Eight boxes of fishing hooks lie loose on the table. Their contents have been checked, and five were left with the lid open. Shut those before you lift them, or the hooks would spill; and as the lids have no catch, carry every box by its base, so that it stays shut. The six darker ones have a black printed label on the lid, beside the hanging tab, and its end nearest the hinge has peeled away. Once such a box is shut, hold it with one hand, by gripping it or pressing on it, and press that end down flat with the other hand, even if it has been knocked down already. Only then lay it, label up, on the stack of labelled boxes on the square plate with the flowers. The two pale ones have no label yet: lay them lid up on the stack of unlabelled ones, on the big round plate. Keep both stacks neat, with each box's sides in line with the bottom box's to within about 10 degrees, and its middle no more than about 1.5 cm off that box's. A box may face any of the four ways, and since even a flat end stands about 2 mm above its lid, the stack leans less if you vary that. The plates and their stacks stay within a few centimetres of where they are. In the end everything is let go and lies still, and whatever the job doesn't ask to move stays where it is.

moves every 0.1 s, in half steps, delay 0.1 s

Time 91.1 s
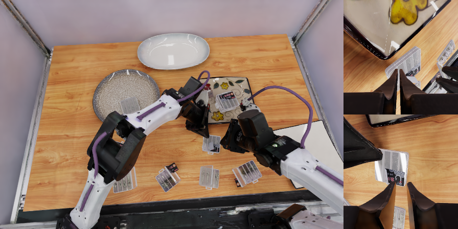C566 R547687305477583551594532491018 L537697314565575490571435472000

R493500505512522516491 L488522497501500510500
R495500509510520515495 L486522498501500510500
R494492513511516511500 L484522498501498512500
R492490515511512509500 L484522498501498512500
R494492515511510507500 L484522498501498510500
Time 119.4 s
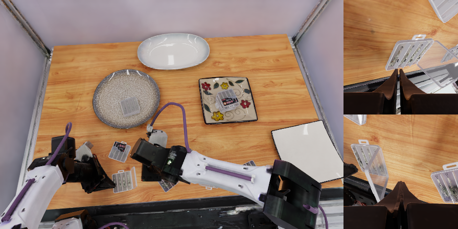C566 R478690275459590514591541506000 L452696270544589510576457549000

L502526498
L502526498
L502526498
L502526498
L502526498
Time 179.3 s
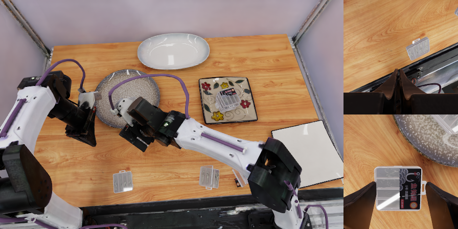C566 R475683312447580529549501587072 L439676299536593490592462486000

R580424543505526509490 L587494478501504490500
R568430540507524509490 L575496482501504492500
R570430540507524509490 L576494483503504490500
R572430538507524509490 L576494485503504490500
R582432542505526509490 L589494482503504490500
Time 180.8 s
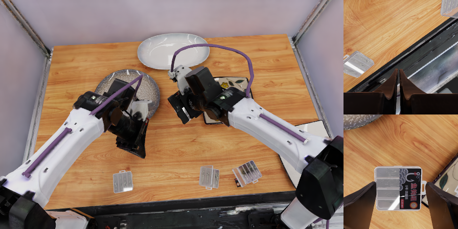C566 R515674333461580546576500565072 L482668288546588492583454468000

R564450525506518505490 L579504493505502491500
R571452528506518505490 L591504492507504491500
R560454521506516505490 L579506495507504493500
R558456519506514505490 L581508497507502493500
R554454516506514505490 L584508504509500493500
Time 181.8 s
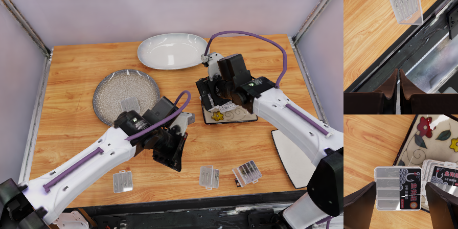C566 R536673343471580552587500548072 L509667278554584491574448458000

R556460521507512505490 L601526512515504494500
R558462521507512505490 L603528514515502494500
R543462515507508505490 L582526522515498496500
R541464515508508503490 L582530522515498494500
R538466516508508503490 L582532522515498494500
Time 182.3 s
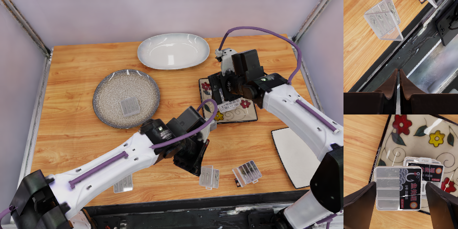C566 R546673347475580554591500541072 L523669275556582491570447452000

R538470518508510503490 L586538520515500494500
R544474521508514503490 L590542518515502494500
R536482518508512503490 L580546519515502494500
R530488518508512503490 L574544523517500492500
R520490514508510503490 L566542524517500492500
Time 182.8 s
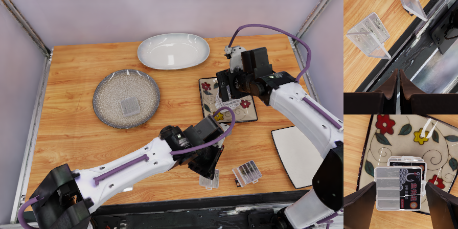C566 R552673349479580555593500536072 L534674273558581492567447448000

R515488514508508503490 L564542523515500492500
R509484513508506503490 L556544523515500494500
R505482511508506503490 L552546522513498493500
R505480511508506503490 L548544522513498493500
R505482509506506503490 L544544521513500493500
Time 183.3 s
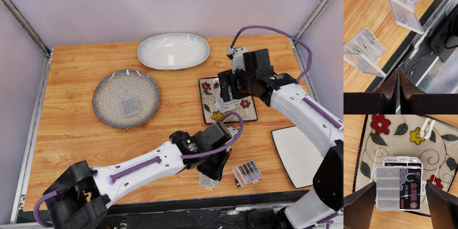C566 R554675349479580556594500535072 L541678273561579494564447445000

R505480509506506503490 L536548518512500497500
R505480509506506503490 L530552516512500499500
R505480509506506503490 L526552515510500499500
R505482509506504503490 L524552515510500499500
R505490507506504503490 L520552514510500501500
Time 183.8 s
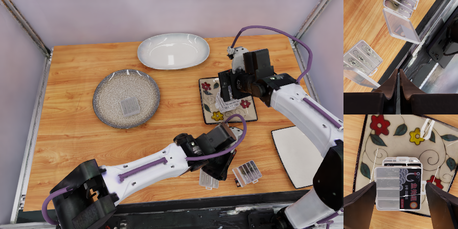C566 R554675350479580557594501534072 L545680274563577495561446442000

R504498504 L517554512508500501500
R500506502 L513552510508500503500
R500512498 L511548509508500503500
R498508498 L509544511508500503500
R498508500 L509544509508500503500
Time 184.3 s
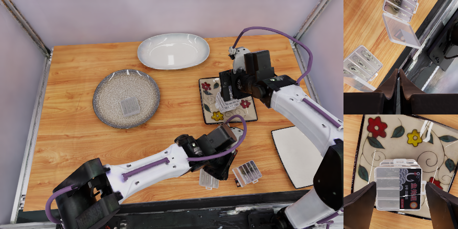C566 R555676351480579558595501532072 L546681274565576496560446442000

R498510500 L507544509507500505500
R498512498 L505540509506500505500
R498514498 L505524507506500503500
R498510498 L503506506
R498508498 L503494506
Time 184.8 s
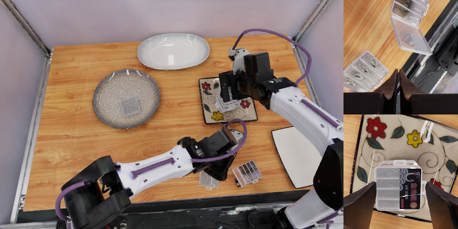C566 R554677351479578559595501532072 L547688275562578498562449441000

R498508496 L502494502
R500508496 L500494500
R500508496 L498496498
R498508496 L498496498
R500508496 L498496498
R500508496 L498496498
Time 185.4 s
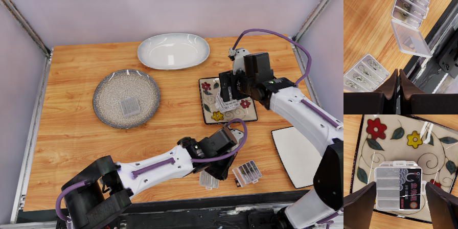C566 R554677351479578560595501532072 L547688276563578499562449440000

R498504498 L498496498
L498496498
L498496498
L498496498
L500496498
L500496498
L500496498
L500496498
L500496498
L500496498
L500496498
L500496498
L500496500
L500496500
L500496500
L500496500
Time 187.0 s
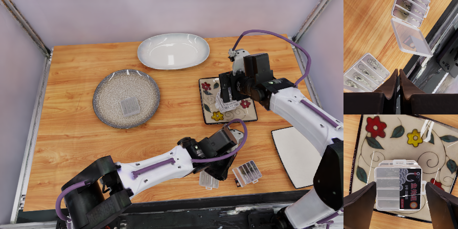C566 R555678351479578559595501532072 L547688276563578499562449440000

L502496500
R500504500 L502496500
R500510500 L502496500
R500512500 L502496500
R500516500 L502496500
R500514500500500500515 L500496500
R502512498500500500515 L502496500
R502510496500500500514 L500496500
R502510496
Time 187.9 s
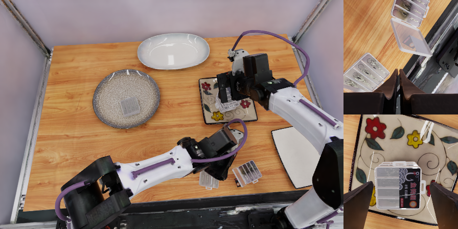C566 R554678351479578559595501532086 L547687276563578499562449440000

R501512494
R501512494
R501510494
R500484500504500500500 L504508500
R499460506508500503500 L506516501
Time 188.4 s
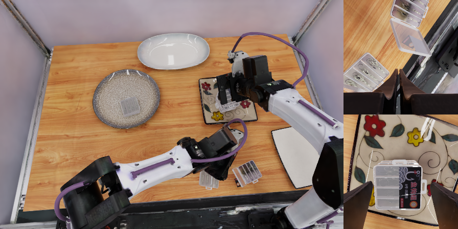C566 R555680351479578559595501532086 L547687276563578499562449440000

R500432504508500503500 L508522501
R500406500507500505500 L510530499
R509402473500506514500 L512534499
R518404446495510522500 L512540499
R523424436493512523500 L510542499
R529454421487514527491 L508546501
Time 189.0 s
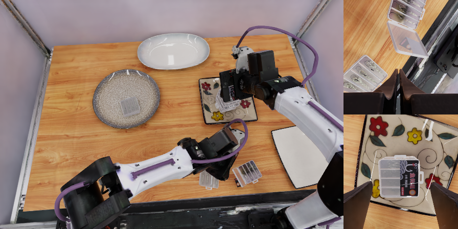C566 R556671348478577560595504530086 L548687276565576499560448439000

R529488407479514528491 L504550500497498506500
R528508395472514531493 L504552498495500506500
R520502418479510526500 L502552498495500506500
R517496421483512526483 L502550498497500506500
R515496421483512528483 L502548498497500506500
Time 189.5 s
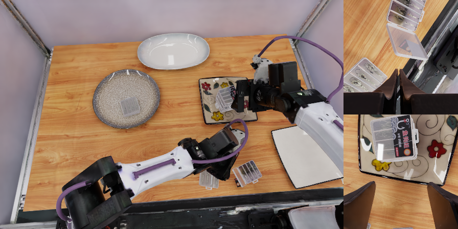C566 R562671334474580554596518520076 L549687276565576500560448439000

R519504406478514532487 L502546498497500506500
R515498425483512526500 L500546498497500506500
R511500425483510526485 L498542498497498508500
R509504421483510526485 L498528498
R514512415481512528489 L502508500
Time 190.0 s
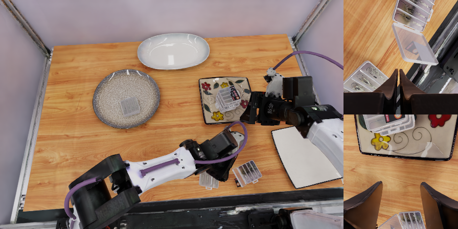C566 R566673322469582549595531509052 L549693275563578498561449440000

R516514409477514528488 L502496504
R515514409476514530488 L501494506
R504510428481508526491 L499496506
R504514426481508526490 L499496506
R502514428481508526491 L499496506
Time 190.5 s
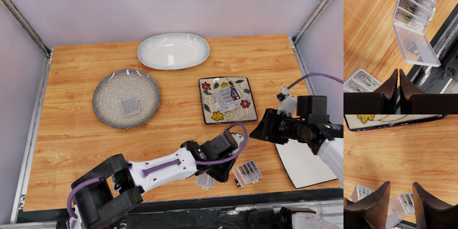C566 R572678308464583542591542496034 L549693275563578498562449440000

R505518424479510526485 L500496504
R503520422479510526491 L500496504
R498518429481506524488 L500496502
R495518435483504522494 L500496502
R494516443486502520492 L500496502
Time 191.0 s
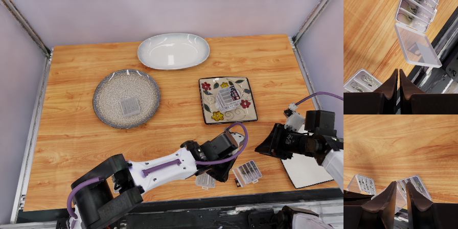C566 R575684297459584537585550482015 L549694275563578499562449440000

R494514449488502521495 L500496502
R493512455488502519494 L500496502
R491512459490502519500 L500496502
R488512464488502519494 L500496502
R488514466488502519500 L500496500
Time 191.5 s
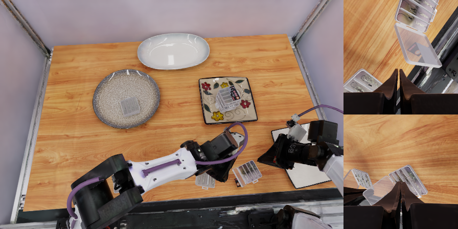C566 R576689290455583533581553474001 L549694275562578499562450440000

R487508476490500517500 L500496500
R486508480492500515500 L502496500
R486506484494500515500 L500496500
R487504486494500515500 L500496500
R487506488494500515500 L502496500
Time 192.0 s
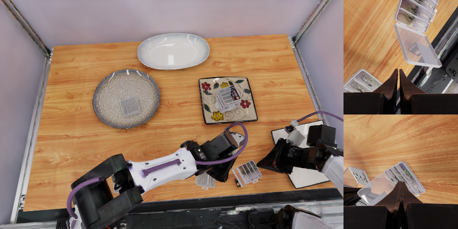C566 R576692287453583529578555470000 L549694275562578499562450440000

R487506490494500513500 L500496500
R485506490497500512500 L502496500
R487504490497500512500
R487498492497500512500
R487496492497500512500 L500496500
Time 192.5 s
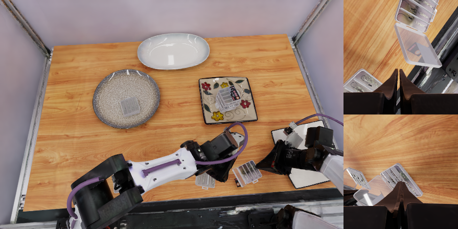C566 R576695287452583528577555468000 L549694275562578499562450440000

R487492492497500512500 L500496500
R487490492499500512500
R487490492497500512500
R487490492497500512500
R487492490497500510500
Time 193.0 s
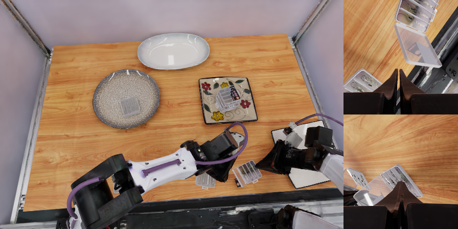C566 R576695287451582528576556468000 L549694275562578499562450440000

R491494491497500508500
R493496491497500506500
R497498494
R498500496
hold
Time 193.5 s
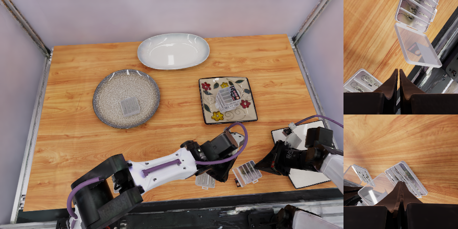C566 R574694286447581527573559467000 L549694275562578499562450440000

hold
hold
L502496500
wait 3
R502504500
R502508500
R502512502 L502496500
R502516504 L502496500
R503518506 L500496500
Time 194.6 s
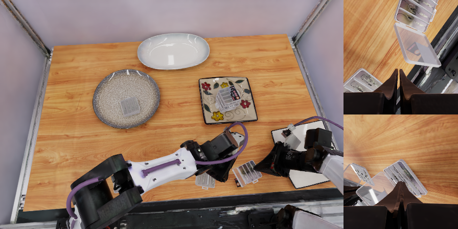C566 R574695285447581526573559467000 L549693275563578499562449440000

R503518508
R503516508 L500496500
R503516510
R503516508
R503516508 L500498500
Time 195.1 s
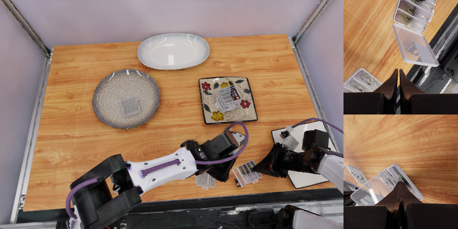C566 R574698285447581526573559467000 L549692275563578499562449440000

R503514508 L510498503
R505514509 L519498506
R505514507 L533500512
R507514505501502494500 L537512514
R510514503499502492500 L535530510495500506500
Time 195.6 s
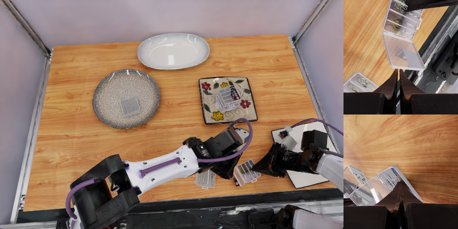C566 R573698286444579527572562468000 L553687278566575501560448439000

R512514503499502492500 L532548506493502511500
R512514503499502492500 L526556503490500513500
R512514503499502492500 L524556501490502515500
R512514501499502490500 L526552501492502513500
R512512501499502490500 L532544504492502513500
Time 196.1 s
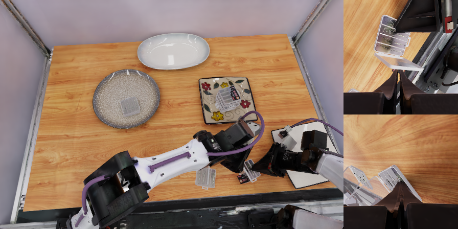C566 R573698286444578527571562468000 L561684282567574501559448439000

R512512503499502490500 L532544504493502511500
R512510503499502490500 L528548503492502513500
R513500508503502488500 L515556496492502513500
R517490514508502487500 L505560491492502515500
R517462514508502487500 L498562486492502513500
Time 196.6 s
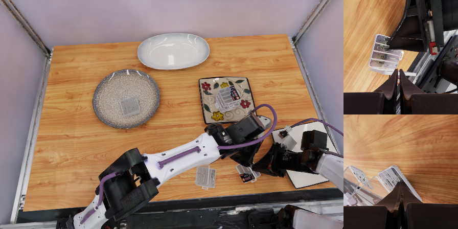C566 R573698286444578527571562468000 L568682286567574502559447439000

R517438514505502489500 L496562485492502513500
R511440511505502493500 L498562486493502511500
R520446516 L498562486493502511500
R531462512 L498562486493502511500
R537482512 L497558488493502511500
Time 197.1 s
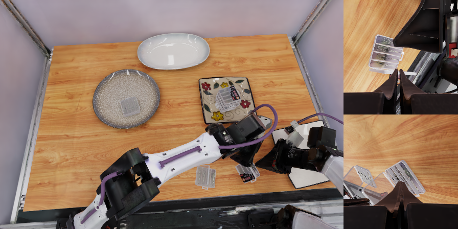C566 R575692288448580531574560470000 L568683285566575501560448439000

R534496516 L495544489495500509500
R523504511 L496516496
R513508510 L500492500
R509506513 L502486502
R506506515504498498500 L502486504
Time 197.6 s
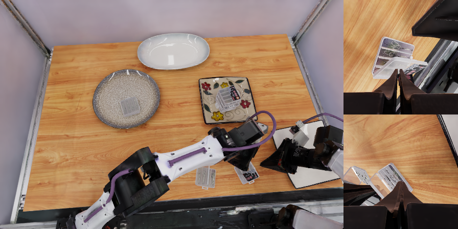C566 R580693288448580529574559467000 L567692283562579498562449440000

R506510515 L502486504
R505508511 L502486504
R503510508 L502486502
R503512506 L502486502
R501510506 L502486502
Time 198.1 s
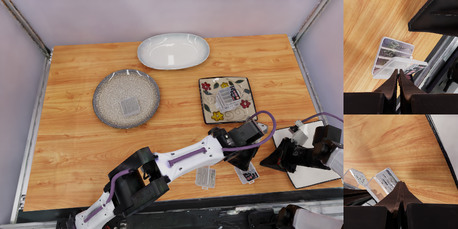C566 R580695289448580529574559468000 L567692283562579498562449441000

R501506506 L502488502
R501502506 L502488502
R502500504 L502488502
L502488502
L502490502
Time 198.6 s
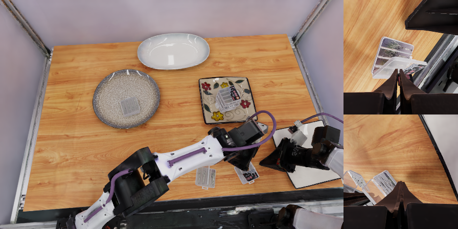C566 R581696290449580530574559469000 L567691283562578498562449441000

L500494502
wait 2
L500504500
L500504500
L500504500
L500504500
L500504500
L500504500
L500504500
L500504500
L500504500
hold
L500504500
L500504500
L500504500
L498504500
L498504500
L498504500
L498504500
R498502500 L498504500
R496504500 L498504500
R492506499
R490508499
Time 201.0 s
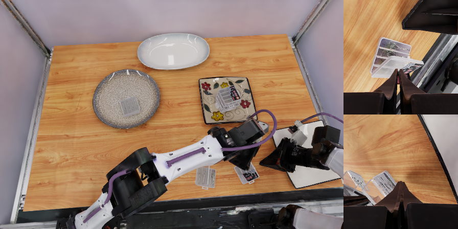C566 R581696290449580530574559469000 L567689284563578499562449440000

R488510499
R488510499
R486510498
R484510498
R484510498
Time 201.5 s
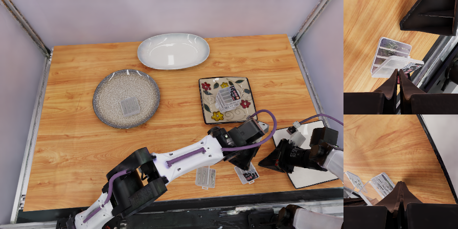C566 R580698289449580531575559470000 L567690284563578499562449440000

R486510500
R486510500
R488510501
R488512499 L502506502
R488514497 L506512505
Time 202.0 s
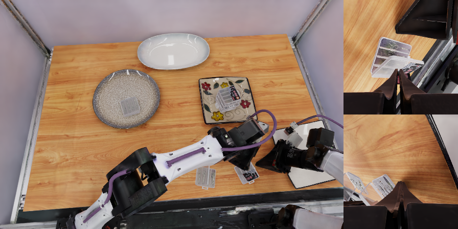C566 R578699289448579531574560470000 L567690284563578499562449440000

R493514495 L511524511
R494514495496500496500 L516536518
R499514494497500494500 L522542523
R501514494495500493500 L525542525
R503514494497500492500 L524534523
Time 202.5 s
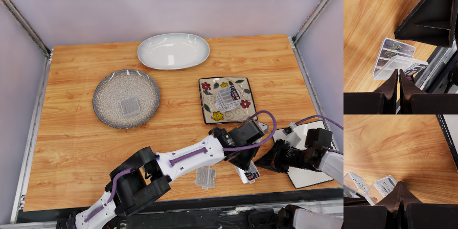C566 R577699290446578532572562470000 L568693284562578498562449441000

R505514494497500492500 L518524520
R510502501501500490500 L512522517
R517490508503500488500 L510524517
R517472508503500488500 L510528515
R517458506503500490500 L507530513
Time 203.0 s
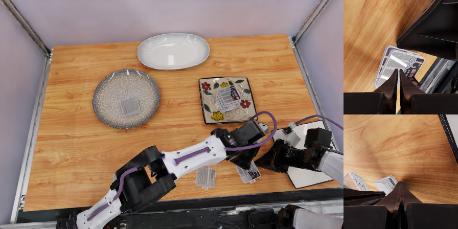C566 R576699290446578532573562470000 L570696285563578499562449440000

R513446508505500491500 L505532513
R511448509505500493500 L503528512
R508462497498500496500 L501526512
R506476487494500499500 L499526510
R506482483492500499500 L499528510
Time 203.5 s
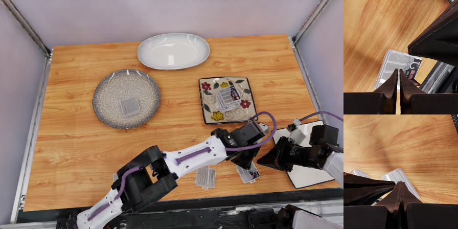C566 R577693290448579532574560471000 L571697286563577499562449440000

R508484487 L499528510
R507486489496500498500 L497528510
R509488491496500498500 L497526508
R509490491496500498500 L493526505
R509490493 L492526503499500506500
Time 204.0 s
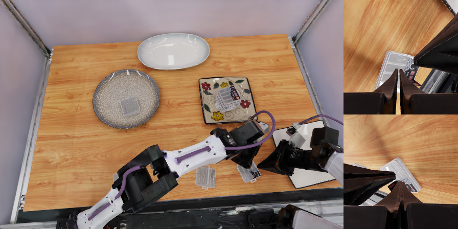C566 R577693286447580527573560467000 L572697286566576498560447440000

R508490499 L490526501499500508500
R508490501 L488524499501500508500
R508490503 L486524498501500508500
R507490505 L486524498501500510500
R509490505 L486524498499500510500
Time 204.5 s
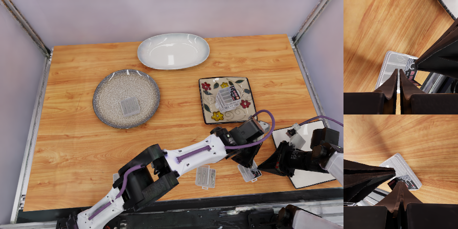C566 R577693285446580526573560466000 L573697287566575498559446440000

R507490507 L486524498499500510500
R507492507 L486524498499500510500
R504494504 L484524496499500510500
L482524496499500510500
L482524496499500510500
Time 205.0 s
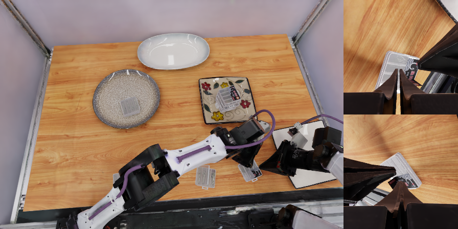C566 R578691285448581527574559467000 L573697287567574498559446440000

L482524496499500510500
L482524496499500510500
R496506498 L482524496499500510500
R493512491 L482524496499500510500
R487518486 L482524496499500510500
R482524480 L482524496499500510500
R471524471 L482524496499500510500
R463518470 L482524496499500510500
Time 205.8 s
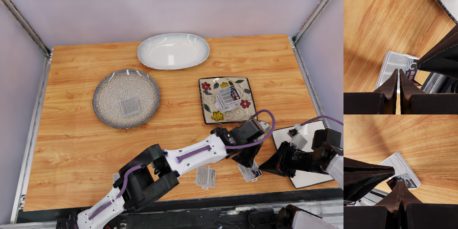C566 R577693284448581528574559468000 L573697287567574498558446439000

R455508471 L482524496499500510500
R455502473 L482524496499500510500
R466504478496504504500 L482524496499500510500
R470510478492506503500 L482524496499500510500
R472518477489506505500 L482524496499500510500
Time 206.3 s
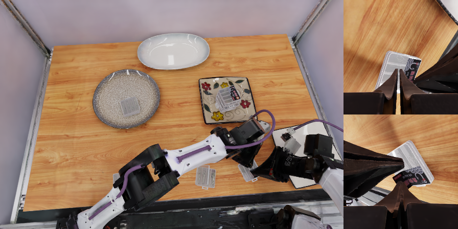C566 R571692281448581529576559471000 L573697287567574498558446439000

R472520477490504503500 L482524496499500510500
R478524479492504503500 L482524496499500510500
R485526488494506503500 L482524496499500510500
R491530491496506502500 L482524496499500510500
R493532493496504502500 L482524496499500510500
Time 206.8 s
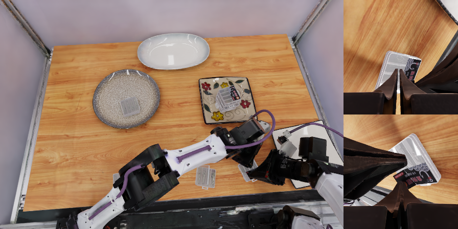C566 R568693279448581528575559469000 L573697287567574498558446439000

R495530493 L482524496499500510500
R495528493 L482524496499500510500
R495524491494502501500 L482524496499500510500
R493520489494502503500 L482524496499500510500
R493518489494502503500 L482524496499500510500
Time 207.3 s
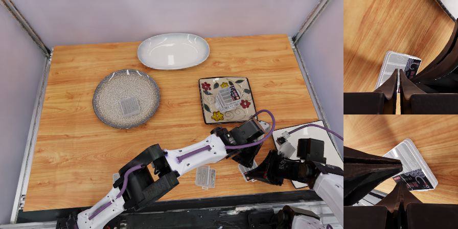C566 R568696279448581529575559469000 L573697287567574498558446439000

R493516487494502503500 L482524496499500510500
R491516487494500503500 L482524496499500510500
R493514487494500501500 L482524496499500510500
R495514487494500501500 L482524496499498510500
R499514488 L482524496499498510500
